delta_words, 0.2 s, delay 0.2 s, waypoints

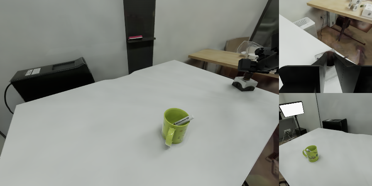R 615 268 597, 24 63 74, 95 -1 -30, 13. Camera 381, -1 56 83, 100 2 0

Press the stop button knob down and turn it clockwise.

R up 14 near 1 tipaway 2 cw 5 tipleft 6 open 41
